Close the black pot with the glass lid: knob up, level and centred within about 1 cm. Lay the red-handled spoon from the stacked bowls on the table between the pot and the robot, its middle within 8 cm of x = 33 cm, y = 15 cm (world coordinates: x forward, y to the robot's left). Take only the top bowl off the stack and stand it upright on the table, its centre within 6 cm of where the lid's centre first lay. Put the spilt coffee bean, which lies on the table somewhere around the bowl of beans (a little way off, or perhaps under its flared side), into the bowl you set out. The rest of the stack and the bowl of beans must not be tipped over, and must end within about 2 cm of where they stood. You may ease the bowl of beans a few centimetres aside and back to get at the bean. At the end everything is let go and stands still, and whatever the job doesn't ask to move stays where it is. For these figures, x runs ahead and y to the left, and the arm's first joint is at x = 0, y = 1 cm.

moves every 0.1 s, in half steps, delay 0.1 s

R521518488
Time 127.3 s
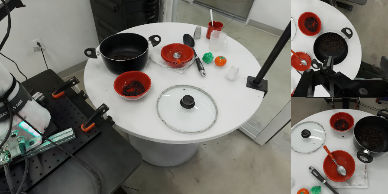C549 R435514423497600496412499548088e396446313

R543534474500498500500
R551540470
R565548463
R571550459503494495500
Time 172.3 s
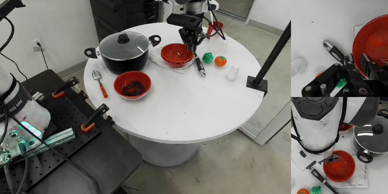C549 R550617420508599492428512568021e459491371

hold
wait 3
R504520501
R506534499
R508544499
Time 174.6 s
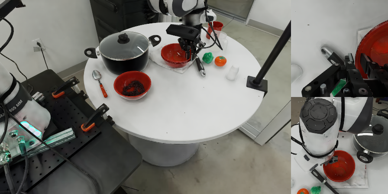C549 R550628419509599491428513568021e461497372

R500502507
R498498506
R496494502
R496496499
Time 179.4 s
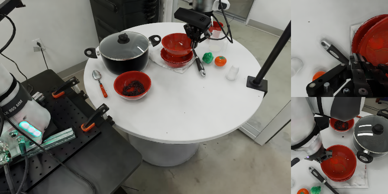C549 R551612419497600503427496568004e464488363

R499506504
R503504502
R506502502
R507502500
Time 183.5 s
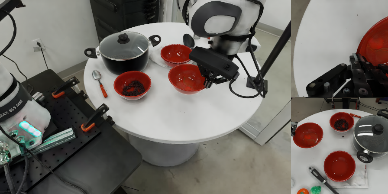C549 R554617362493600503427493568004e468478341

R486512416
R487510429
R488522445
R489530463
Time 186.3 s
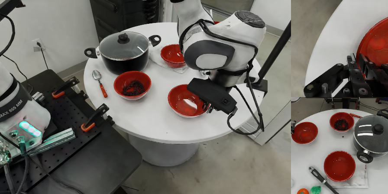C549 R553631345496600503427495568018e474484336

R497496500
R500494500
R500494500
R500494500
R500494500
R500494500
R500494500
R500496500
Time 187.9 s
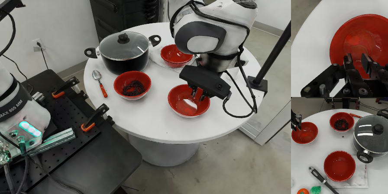C549 R543623355492599507418489556025e467475336

R426494536497472510500
R427492537497472510500
R426490538497470510500
R420490544499466512500
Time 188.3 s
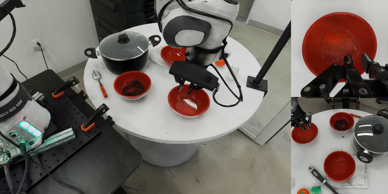C549 R532623363486599507411485544025e465472337

R434492534499472509500
R430492536499472509500
R427492537497470510500
R420492544499466512500
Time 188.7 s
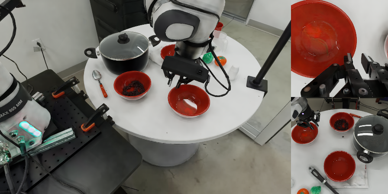C549 R523622370481598507407480530025e462470339

R434492534497472510500
R439494530499474509500
R445496525497474508500
R451498521497476508500
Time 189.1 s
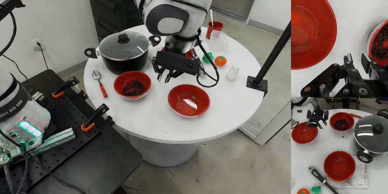C549 R513622377476597506405476517025e460469340

R454498519497478508500
R466498513497482505500
R475504504495488504500
R481510499495492504500
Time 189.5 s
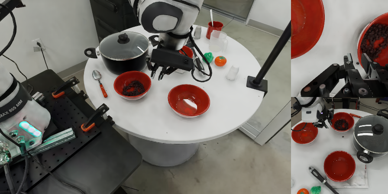C549 R507622382473596505404473508025e459468341

R483514496494494501500
R488518496494496501500
R488522499494496501500
R492524501
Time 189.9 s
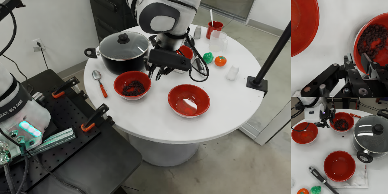C549 R504623382472596504404472506025e459468341

R494526501
R497524500
R502520501
R504518501
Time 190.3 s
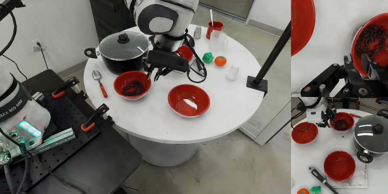C549 R503624382471596503404471506025e459469342

R504516501
R504516501
R504514501
R504512501
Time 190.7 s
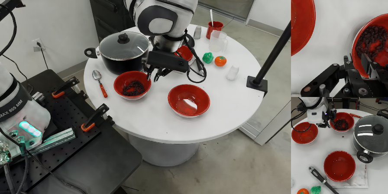C549 R503625382472596502404472505025e460469342

R507506500
R508502499
R508500499
R506498499
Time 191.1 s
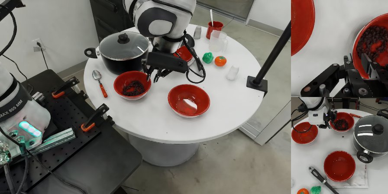C549 R503626382472596502404472505025e460470343

hold
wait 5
R496510499
R493518500
R491524499
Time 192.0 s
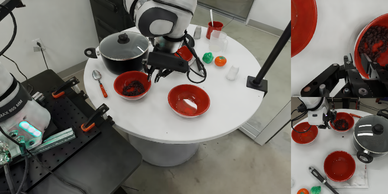C549 R503626382472596501404472506025e461471343

R493526500
R496524502
R500522503
R502522504
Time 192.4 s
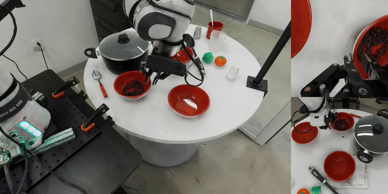C549 R501630381471596501405471506025e462472344

R502522504
R502516504
R505512503
R505506503
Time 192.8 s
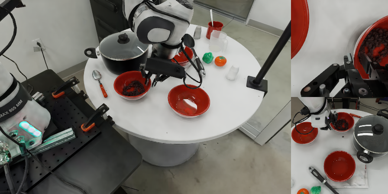C549 R500632381470596501405470506025e463474345

R508504503
R508502503
R506502502502500497475
R503502502502500497475
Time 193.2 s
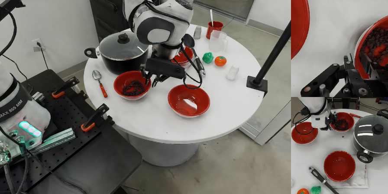C549 R501632382471596501404471506023e463474345

R502502501501500498477
R499502502501500498487
R497500500500500500494
R497500500500500500495
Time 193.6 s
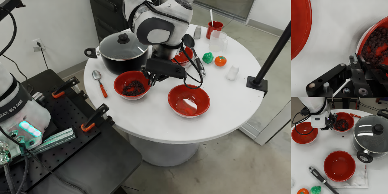C549 R501633382472596501404472506005e463474345

R497500500500500500495
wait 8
R498490499
R498480499
R492476487
R487474476
R483476468
R482478460
R483480458
R488482462
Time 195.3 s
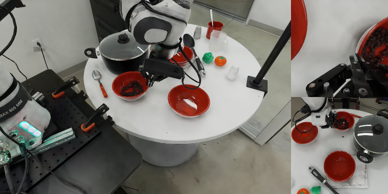C549 R499632380472596501404472506005e462472344

R490484466
R492484467
R492486467
R492486467
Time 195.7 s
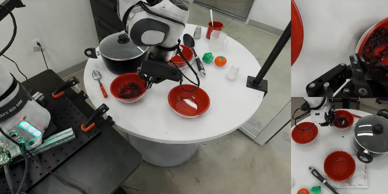C549 R498631377472596501404472507005e461471343

R494486471
R496486475
R498486479
R500486483
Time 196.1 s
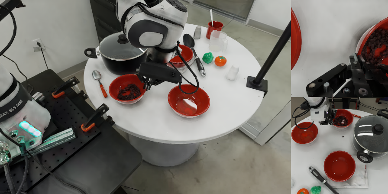C549 R497631375472596501404472507005e461471342

R502486484
R502486484
R500486486
R501488491
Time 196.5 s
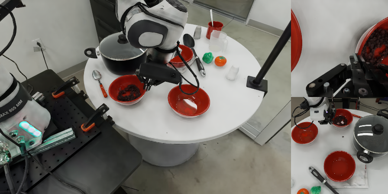C549 R497631374472596501404472506005e461470341

R500492497
R498494503
R497498505
R495498507
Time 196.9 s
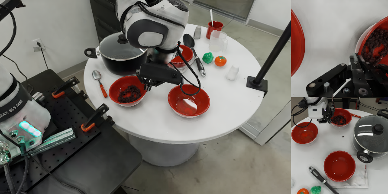C549 R497630372473596501404473505004e460469340

R495500507
R495500507
R498500506
R498500506
R501500506
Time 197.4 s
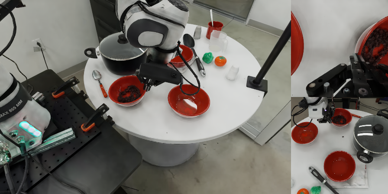C549 R497630372472596501404472506004e460469340

R502500504
R502502504
R503502502
R503502502
R503502502
R503502502
R503502502
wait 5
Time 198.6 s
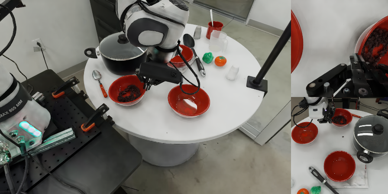C549 R497629373472596501404472505004e460469340

R501508498
R501512498
R501516498
R501520498
R501518498500500500520
R501518498500500500520
R501516498500500500520
R501514498501500498511
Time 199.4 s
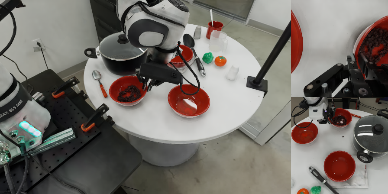C549 R497630373471596501404471506018e461470341

R501510498
R503508500
R503506500
R501504498
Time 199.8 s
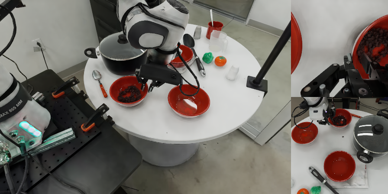C549 R497631373472596501404472506025e461470341

hold
hold
hold
hold
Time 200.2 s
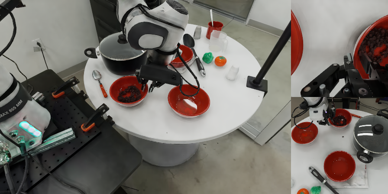C549 R497632373472596502404472506025e462471341

R514472508
R532446518500500497500
R546448542498500489500
R554456563497500483500
R550470578495500479500
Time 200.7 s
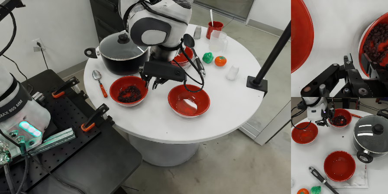C549 R502628376476597503403476505025e460470341

R534484559493500485500
R508500557493502483500
R488514558492502480500
R476522564493502475500
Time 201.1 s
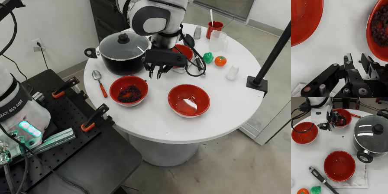C549 R506626387484599503401484505025e458469346

R458532559493502478500
R452534547494502481500
R458532531493502485500
R467526518495502487500
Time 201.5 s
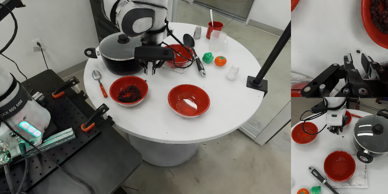C549 R500630398494600502400494505025e455471354

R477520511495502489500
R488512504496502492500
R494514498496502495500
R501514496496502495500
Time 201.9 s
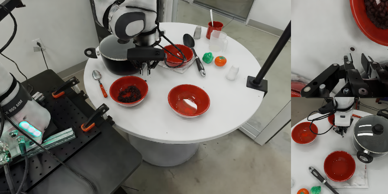C549 R496633401498600501400498505025e453473360

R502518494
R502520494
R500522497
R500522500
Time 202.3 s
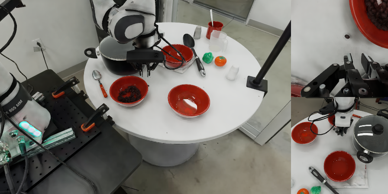C549 R495636400499600501400499505025e454475361

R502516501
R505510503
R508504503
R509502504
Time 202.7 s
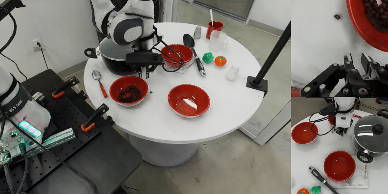C549 R495638400499600501400499505025e454476362

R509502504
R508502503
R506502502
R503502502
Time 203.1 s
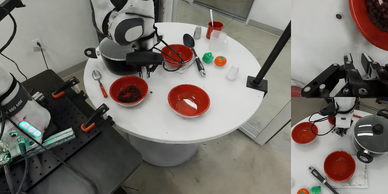C549 R495638400500600501400500505025e454476362

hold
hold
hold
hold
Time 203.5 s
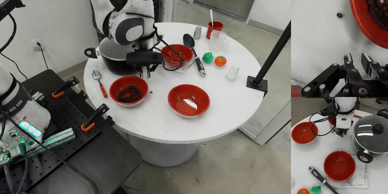C549 R496638400500600500400500506025e454477363

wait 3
R503498492498512503500
R508498486497524505500
R514496480494538505500
R518496478494548505500
R518494478493552507500
